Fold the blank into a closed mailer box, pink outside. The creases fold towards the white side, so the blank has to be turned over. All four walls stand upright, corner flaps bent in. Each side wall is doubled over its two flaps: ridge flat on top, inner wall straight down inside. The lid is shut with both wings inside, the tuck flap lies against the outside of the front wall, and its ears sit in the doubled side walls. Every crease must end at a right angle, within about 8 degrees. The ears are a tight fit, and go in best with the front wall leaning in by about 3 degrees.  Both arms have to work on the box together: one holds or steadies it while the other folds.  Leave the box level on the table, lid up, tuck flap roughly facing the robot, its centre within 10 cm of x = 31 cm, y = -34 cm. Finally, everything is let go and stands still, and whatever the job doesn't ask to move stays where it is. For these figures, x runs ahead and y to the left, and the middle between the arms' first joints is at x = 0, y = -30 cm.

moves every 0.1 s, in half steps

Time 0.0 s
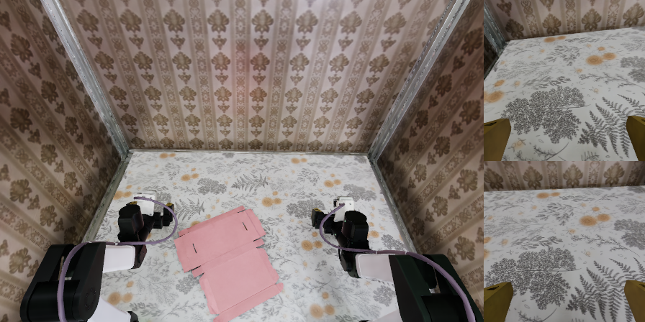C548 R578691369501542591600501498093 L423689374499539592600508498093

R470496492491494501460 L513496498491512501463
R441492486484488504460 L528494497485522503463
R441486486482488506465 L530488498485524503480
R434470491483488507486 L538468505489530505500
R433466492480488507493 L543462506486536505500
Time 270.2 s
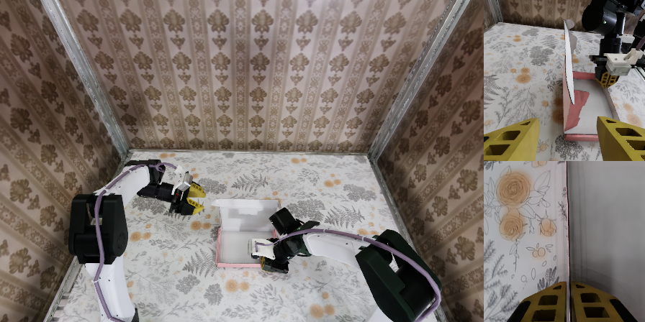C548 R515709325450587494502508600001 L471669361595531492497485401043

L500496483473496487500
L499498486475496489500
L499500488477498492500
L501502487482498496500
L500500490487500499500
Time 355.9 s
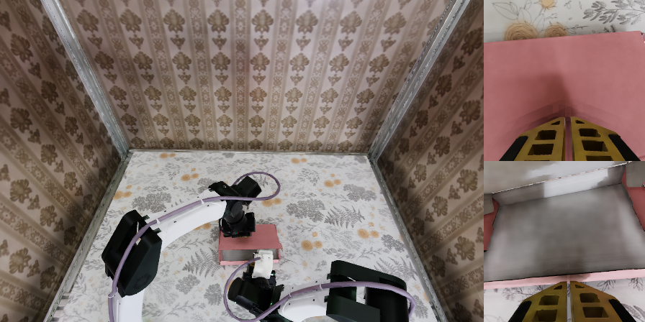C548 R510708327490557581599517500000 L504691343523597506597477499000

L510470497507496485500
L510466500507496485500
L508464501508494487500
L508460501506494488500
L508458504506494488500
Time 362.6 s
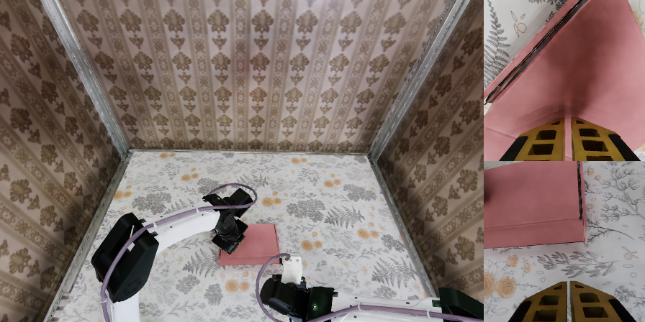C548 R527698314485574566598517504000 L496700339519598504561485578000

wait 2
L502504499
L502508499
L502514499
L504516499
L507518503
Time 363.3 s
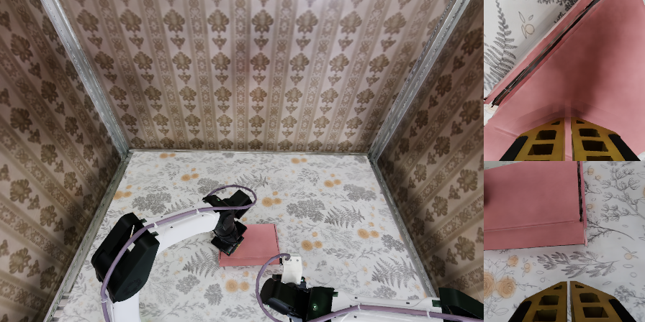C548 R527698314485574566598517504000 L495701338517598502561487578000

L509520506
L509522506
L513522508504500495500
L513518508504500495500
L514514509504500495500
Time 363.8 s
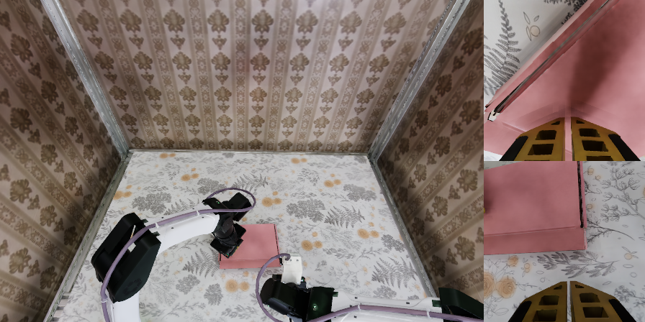C548 R527698314485574566598517504000 L495703337517598502562488578000

L514512509
L514510509
L513510508
L510510507
L507512503
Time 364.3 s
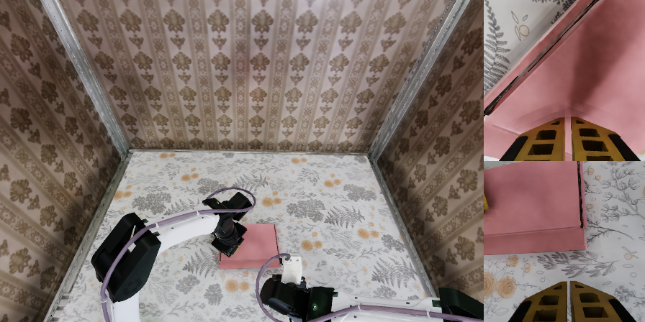C548 R527698314485574566598517504000 L496703338519598505561484578000

L504512499
L502512496
L500510497
L499508496
L499506496
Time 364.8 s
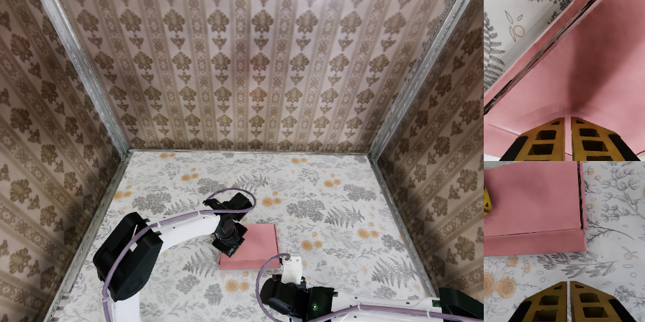C548 R527698314485574566598517504000 L496704339520598505561484578000

L500502497
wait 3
R497498520494498502500 L500504497
R496498532488498504500 L499506498
R491496539484494504500 L500508500
R476492532483488507500 L499508498
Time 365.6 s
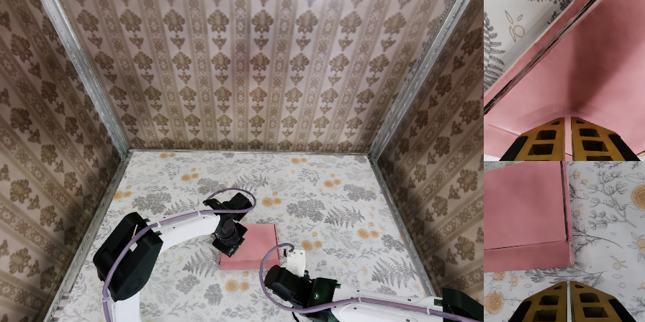C548 R531699319488577563599517498000 L496704339520598505561484578000

R465486523487486509500 L499510498
R463494517486484508500 L499510498
R467504512484484504500 L499512498
R471508514482486503500 L499512498
R471508514484486504500 L499512498
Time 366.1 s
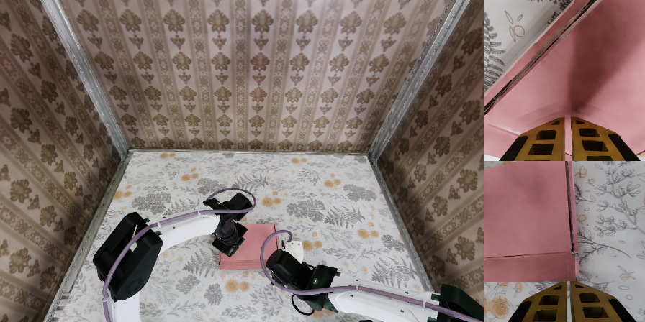C548 R529699323485582555598519499000 L496704339520598505561484578000

R472506513485486503500 L499514498
R473504507488488504500 L497514500
R472500505491488504500 L497514500
R475498503495490504500 L499514498
R478496504495492504500 L499514498
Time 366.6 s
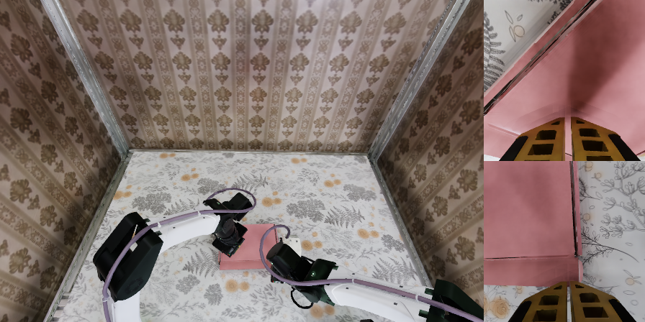C548 R529701324483585550598520501000 L496704339520598505561484578000

R478496504497494502500 L499514498
R478496504497494502500 L499514498
R482496503498494501500 L499514498
R490498500 L499514498
R496500498 L499514498
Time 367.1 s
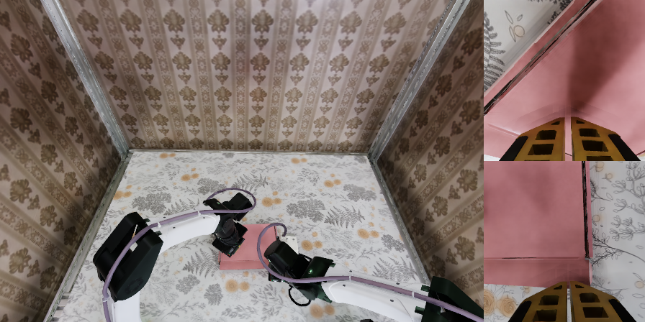C548 R526700324481585549598521503000 L496704339520598505561484578000

L499514498
L499514498
R500508500497500500500 L499514498
R500514500 L499514498
R500518500496500501500 L499514498
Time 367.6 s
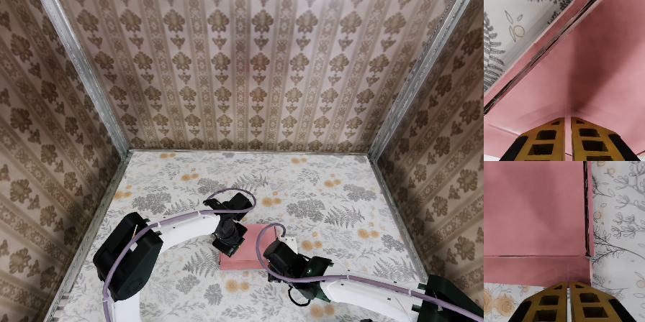C548 R526701324481586547598520504000 L496704339520598505561484578000

R498518501494500502500 L499514498
R500518503 L497514500
R500518503 L497514500
R500516503504502502500 L499514498
R502518503510502503500 L499514498
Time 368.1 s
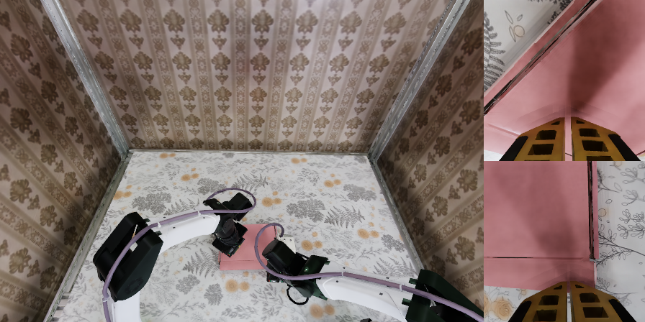C548 R525704324480587545598520504000 L496704339520598505561484578000

R505520504518504502500 L499514498
R514526502526508499500 L499514498
R516522501522508496500 L499514498
R516514506516510498500 L499514498
R517506510512512499500 L499514498
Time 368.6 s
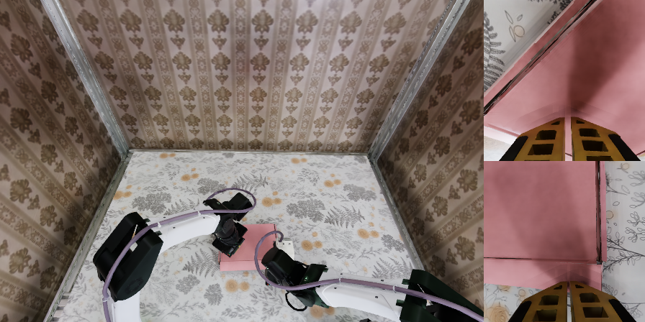C548 R524706324478583552597521507000 L496704339520598505561484578000

R518508504509510499500 L499514498
R520512500505510496500 L499514498
R522514499505510496500 L499514498
R518512497502508496500 L499514498
R513508498 L499514498
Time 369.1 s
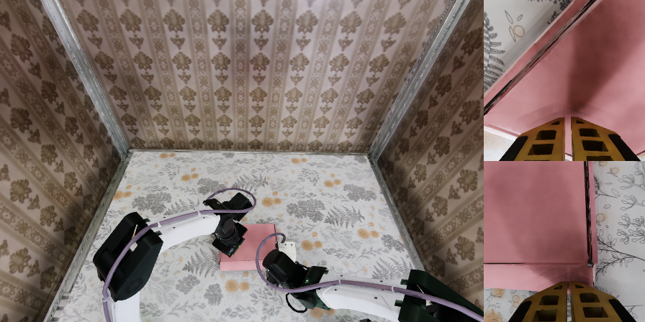C548 R526707325480581556598521504000 L496704339520598505561484578000

R506502501 L497514500
R504502499 L499514498
L499514498
L499514498
L499514498
L499514498
R482498496504500499500 L499516498
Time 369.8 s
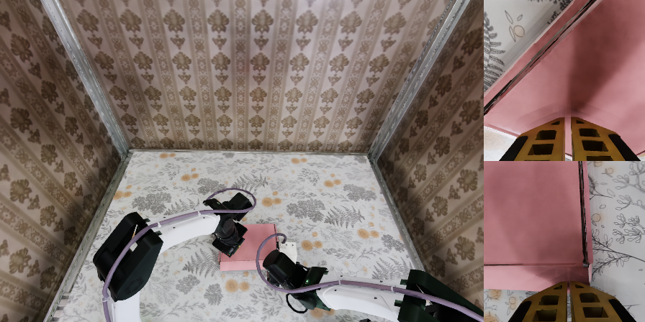C548 R526707325482581556598520503000 L496704339520598505561484578000

R464496494507500500500 L497518500
R443496496513502501500 L499518498
R434488508516506506500 L499516498
R434476518519508509500 L499518498
R439472524524510512500 L499518498
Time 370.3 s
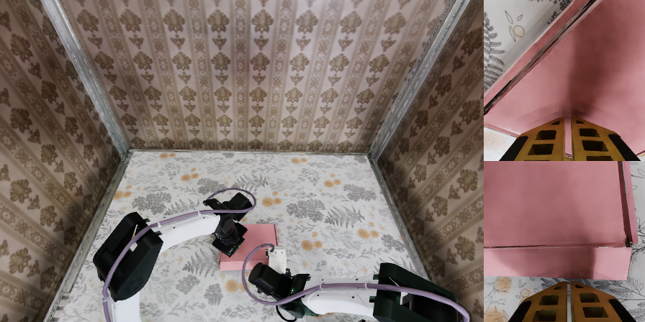C548 R519710322484579559599516505000 L496704339520598505561484578000

R447476526525510511500 L499518498
R453480524527508510500 L499518498
R458480528530510511500 L497518500
R459478529534510513500 L499518498
R468478528527508510500 L499518498
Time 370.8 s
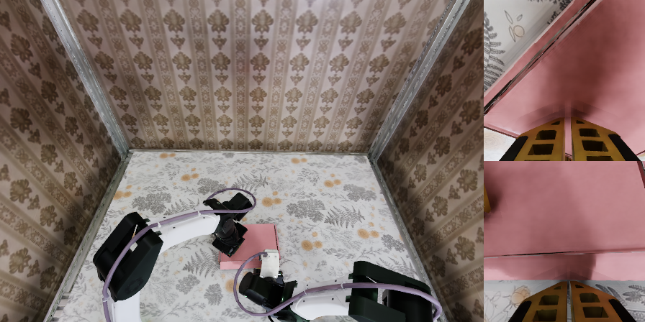C548 R514711324485569571598517505000 L496704339520598505561484578000

R476482525519506509500 L499518498
R484484522510504507500 L499518498
R486488522509504506500 L499518498
R488490521505502504500 L499518498
R490492520 L499518498
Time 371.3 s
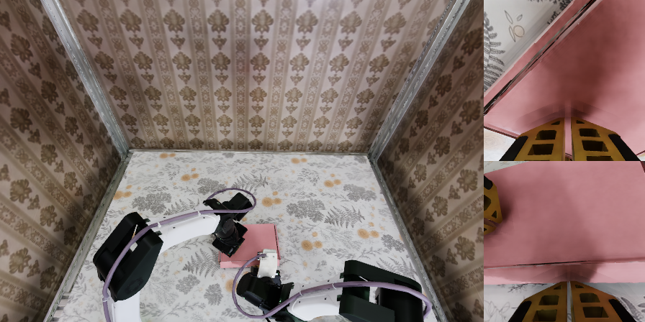C548 R512710326484565574598520504000 L496704339520598505561484578000

R491490519 L499516498
R491490519 L499518498
R492492516 L497516500
R491492514 L497518500
R492492513 L499518498
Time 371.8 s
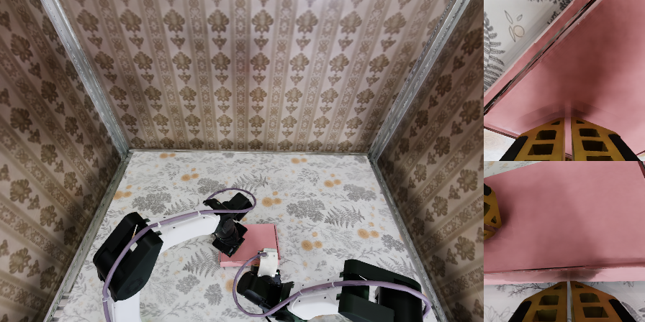C548 R512710327484564575598521503000 L496704339520598505561484578000

R491492511 L499518498
R491492511 L499518498
R489492508 L499518498
R490492507 L499518498
R492492506 L499518498
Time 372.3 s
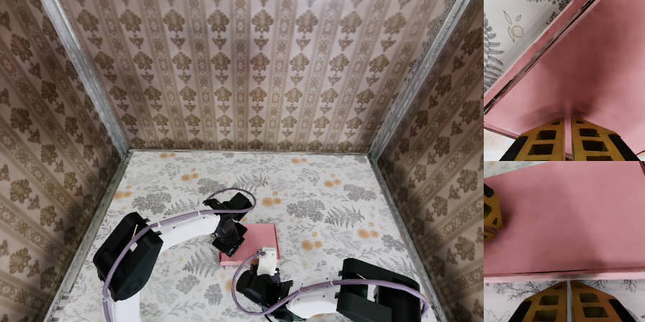C548 R512710328484564575598519504000 L496704339520598505561484578000

R494494505 L498518497
R495496504 L498518497
R497496502 L496518495
L496518495
L495518496
L495518496
R498498501 L495518496
R498500504 L496518495
R498498504 L496518495
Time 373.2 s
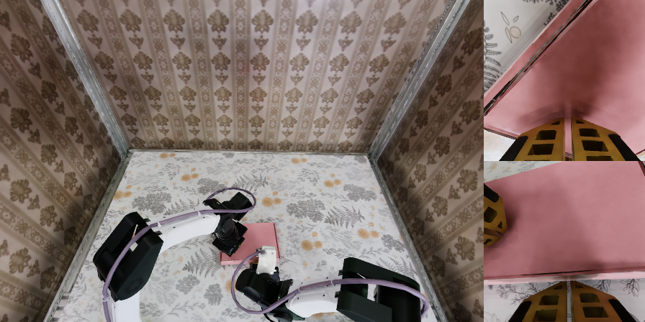C548 R511709328484564575598520504000 L497704339520598505561483578000

L496518495
L495518494
L494518495
L494518495
L494518495
L495518494
L495518494
R499498496 L495514494
R499494491 L495512494
R501492487 L494510495
R500490483 L494508495
R508482480 L496500495
R515474477497498502500 L498494497
R523468471494498505500 L502486499
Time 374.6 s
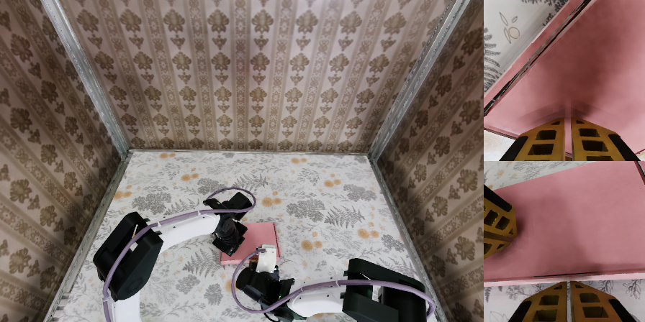C548 R510705329482562576597523504000 L497704340520598505560483578000

R534474465490496500500 L503478500
R552492470479492498500 L491474501502510496500
R570512474470488497500 L482470503507518490500
R582522480465486496500 L474466501512526486500
R579524480464480494500 L467460502516532481500
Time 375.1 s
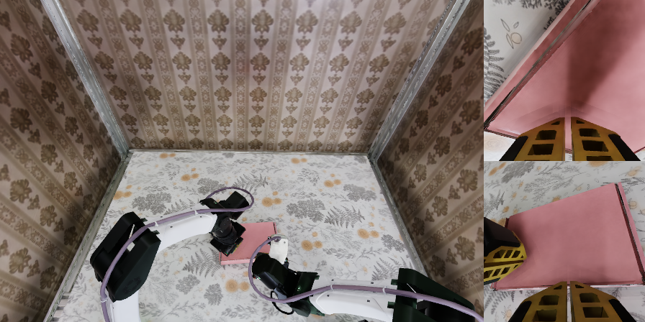C548 R516696331474564572594535504000 L494704339523597503565482574000

R569526473462474495500 L466456505520534480500
R563528467459470498500 L473450510524536475500
R555538470457468499500 L481452514526538471500
R546546472454466501500 L484454519528540470500
R536548474452464505500 L485458521529540469500
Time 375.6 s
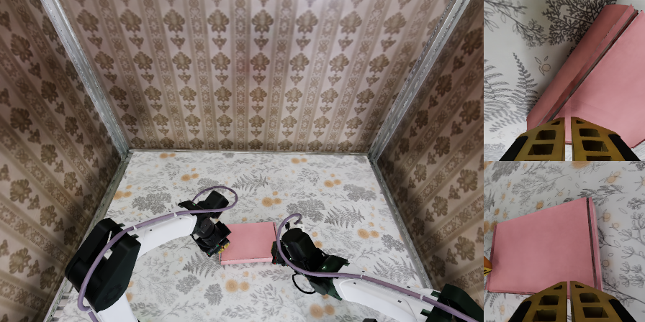C548 R528695337465572559591541504000 L485703338532595504574473561000

R525538477453462509500 L487460519529540469500
R513528483453462514500 L488460518531540468500
R507524483454460518500 L490458520534542468500
R508522480454462518500 L488456521534542468500
R508522477452462519500 L487456519534542468500
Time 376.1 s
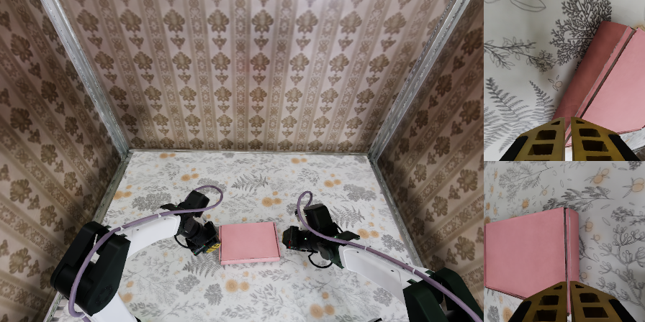C548 R535696345453578540587549506000 L479703339545589503579459545000

R500526473452462522500 L494462519534542468500
R492532469452464522500 L499470516534542468500
R488538462450464523500 L506476515534542468500
R486536461449466525500 L504480516534540468500
R487530465450470526500 L504488516532540469500
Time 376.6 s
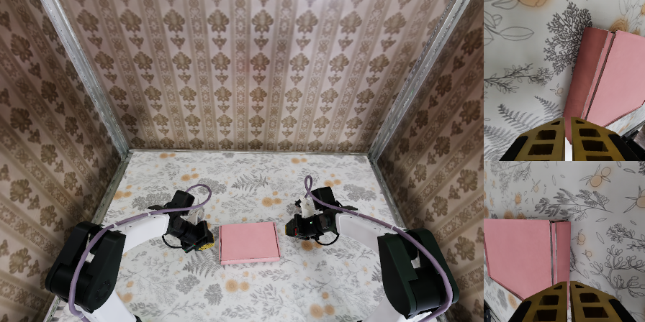C548 R537702352441579518581559508000 L476703341558581503579443524000

R488524462452472525500 L502494513529538472500
R485518452456478522500 L507494510524532478500
R484516443464482519500 L512494506520524483500
R480516435469488515500 L516494506518516487500
R481518440472492513500 L515496507515510489500
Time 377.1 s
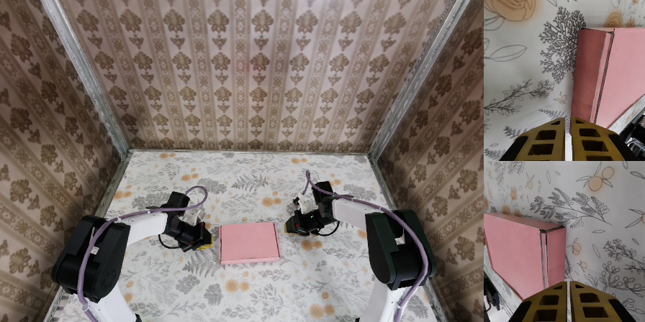C548 R537705354435576506576564509000 L475705342564577500576436511000

R480520445474494509500 L515500507512508489500
R480524448474494509500 L516500508510508490500
R480528448474494509500 L516502508511506492500
R481524450476496508500 L515496507511506492500
R482516451479496508500 L512490506511506492500
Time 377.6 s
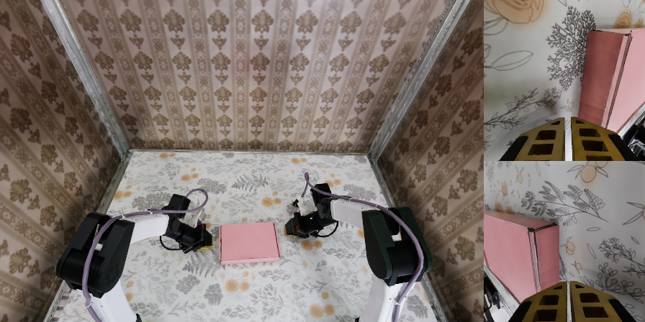C548 R537708353435576503576565507000 L476709342565576501576436510000

R482510454480496510500 L513488508511506492500
R482510454480496510500 L512486506510506493500
R481510452480496510500 L511486505509506491500
R481510452480496510500 L512486503509506491500
R484512454480496507500 L510488503507506493500
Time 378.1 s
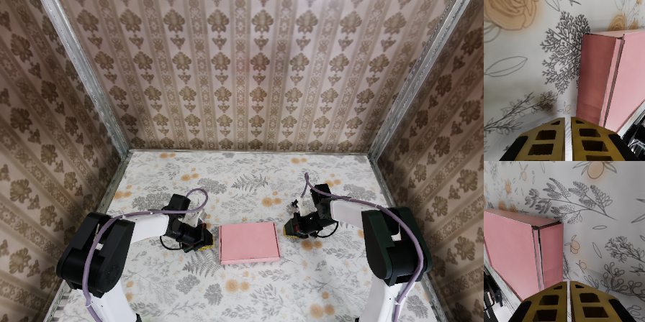C548 R536707352433574501574567507000 L476708342566575502575434508000

R488512459481498504500 L507490503506504495500
R495508472487500502500 L506490501505502496500
R500504480490500500500 L503492500
R502502486492502499500 L503492500
R503500493 L501492502
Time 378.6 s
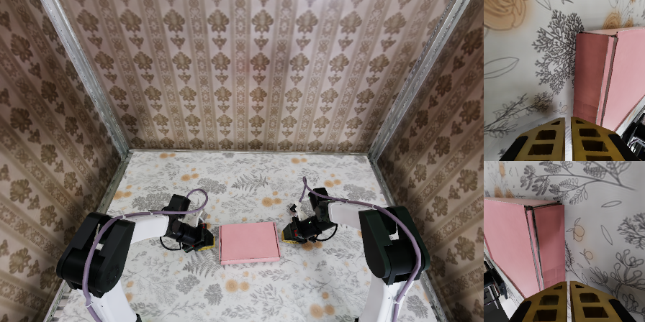C548 R534709348432573496573568505000 L477708342567574502574433506000

R502500496 L502492503
L500492503
L500492503
L500494503
L500496503
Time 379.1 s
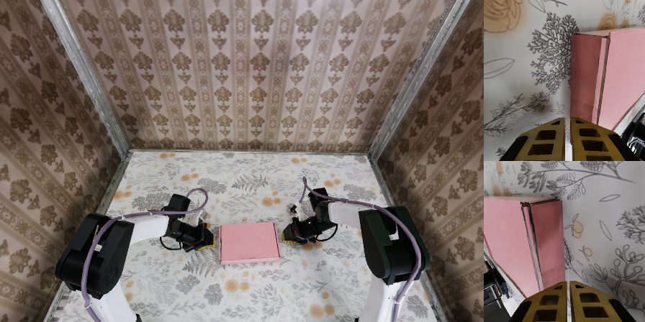C548 R535709347432573495573568503000 L477707343568574502574432505000

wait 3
R496498501 L506500501
R491496501 L511498502
R486494501 L517496503
R482494503 L518496504
R489494505 L513496508
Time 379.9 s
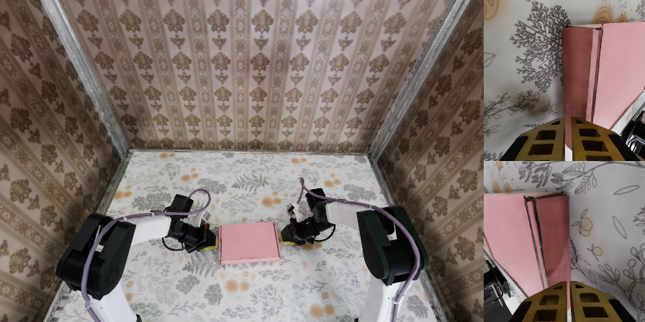C548 R533709346432573494573568502000 L479707341568574501573432505000

R489494508 L513496511
R488494511507500500500 L514496512
R484494512507500500500 L515498514
R482494513510500500500 L516498516
R486494515510500500500 L512498516
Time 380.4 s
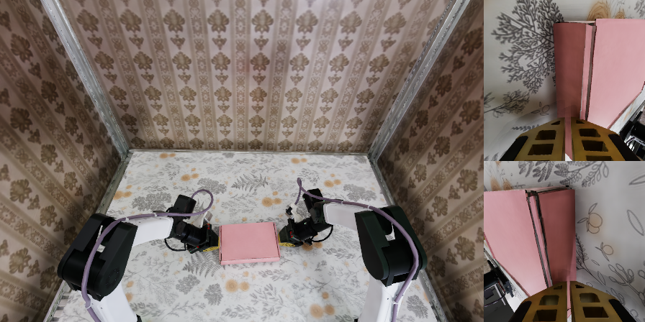C548 R531709345432573492573568500000 L481707341568574501573432506000

R488494514510500500500 L512498516
R489492515511498502500 L512496516
R489492515511498502500 L510496517
R489492515513498501500 L510496517
R489492515513498501500 L510496517
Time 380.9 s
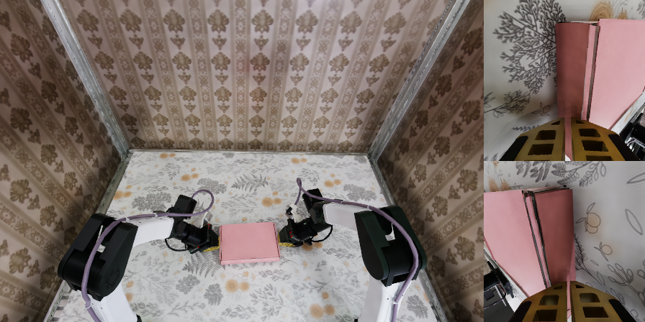C548 R531709345433574492574567499000 L481707341567574501574433507000

R489492515511498502500 L510496517
R489490513512498503500 L511494515
R489490513511498505500 L511494512
R490488510508498504500 L510496507
R490488510508498504500 L509496506
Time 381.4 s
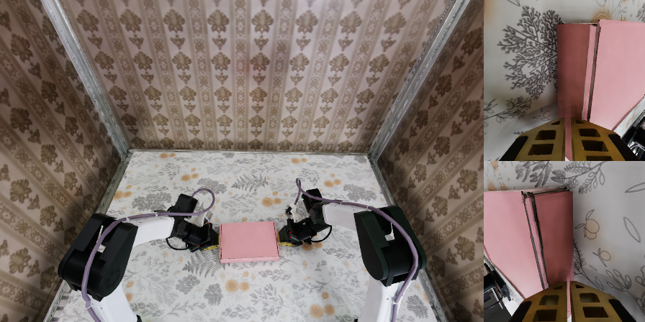C548 R531710346433574494575567500000 L481707342566575503575434507000

R490486507508498504500 L511496505
R490488507508498504500 L511496505
R500488507506498505500 L500496503
R510486507506498505500 L490496500
R510470507506498505500 L490480500
R512454506506498505500 L490466500
R502444506505498504500 L497454500
R494434505505498504500 L505446496
R485444506505498504500 L509460491
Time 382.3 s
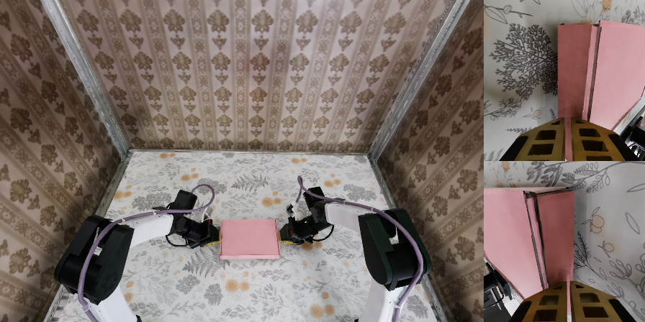C548 R531706346434575496575566501000 L482703344566575505575434505000

R480456507504498505500 L512474489
R474468504502498506500 L516486488493502497500
R472470503502496506500 L519486489495502496500
R471474504503496508500 L519488492496502495500
R468476503504494509500 L520492493498504494500
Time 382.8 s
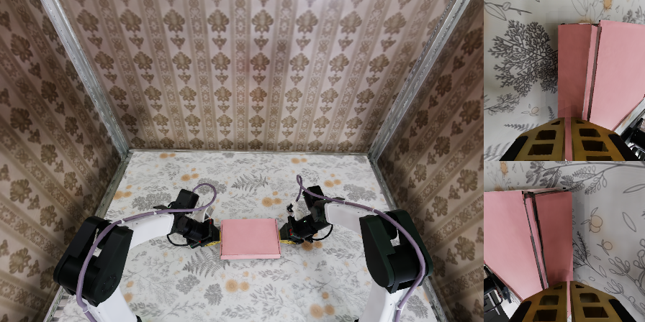C548 R532706346436577496577564500000 L482703344564577504576436507000

R470476502504494512500 L520490493499504491500
R468474503504494512500 L520490493499504491500
R468472503503492515500 L520490493499506491500
R468472503503492515500 L520490493500506490500
R468472503503492515500 L520488493500506490500
R468472503503492515500 L520488493500506490500
R468472503503492515500 L520488493500506490500
R468472503503492515500 L520488493500506490500
R468472503503492515500 L520488493500506490500
R471480504503492515500 L518496494500506490500
R474488504503494515500 L515504494500506490500
R475494503503492515500 L513510493499506491500
R476498505503492515500 L511516495497506490500
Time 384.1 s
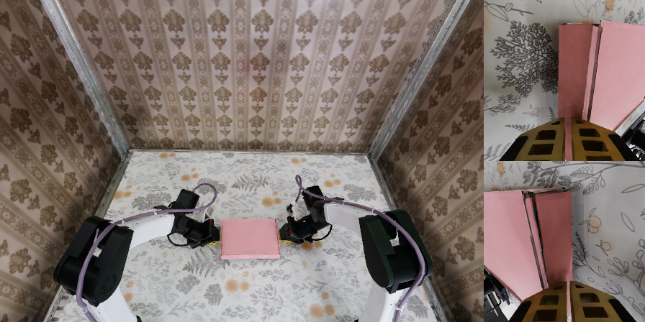C548 R532707346437578497578563500000 L482703344563577504577436507000

R478502504503492515500 L510520493497506490500
R478506504503492515500 L510522493499506488500
R481510504503492515500 L507520493500506490500
R482510503503492515500 L506520491500506490500
R483508500503492515500 L507520490499506488500
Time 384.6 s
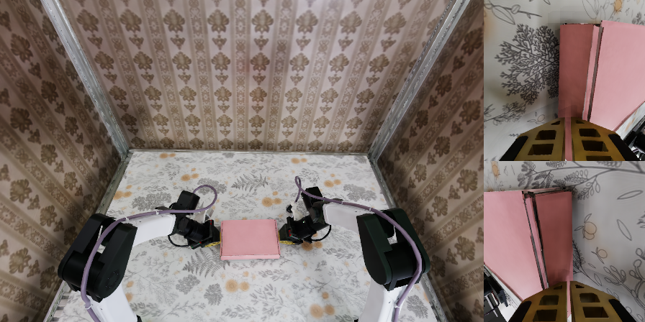C548 R532708347437578497578563500000 L482705344563577505577437507000

R483504500503492515500 L506518488499506488500
R482500498503492515500 L506514488497506490500
R482498498501492514500 L508510487497506490500
R482498498501492514500 L507510485497506490500
R482496498501492514500 L507510485497506490500
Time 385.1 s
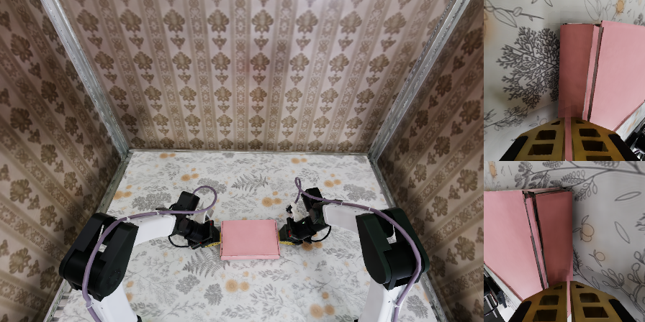C548 R532709347437578497578563500000 L482706345564577505577436507000

R482496498501492514500 L507510485497506490500
R482496498501492514500 L507510485496506491500
R482496498501492514500 L507508485496506491500
R482496498501492514500 L507510485496506491500
R486496501501492514500 L505510486496506491500
R488498501501492514500 L502512489496506491500
R491500501501492514500 L499514491496506491500
R494500502501492514500 L497514492496506491500
